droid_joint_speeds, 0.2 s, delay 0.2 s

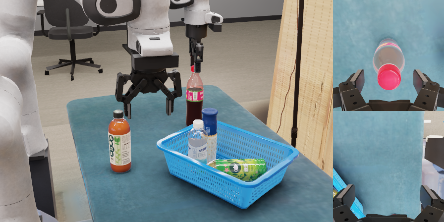R joints 0 -40 -1 -153 0 112 44, 328 -249 302, -1 2 -100, -100 -1 1, 85. L joints -1 13 4 -110 -1 122 -36, 606 278 240, 0 0 -100, -11 -99 0, 64. Camera 153 -1136 684, 22 90 -38, 97 -24 0

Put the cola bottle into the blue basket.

[0.00, 0.00, 0.00, 0.00, 0.00, 0.00, 0.00, 0.00, 0.00, 0.00, 0.00, 0.00, -0.01, 0.00, -0.01, 0.71]
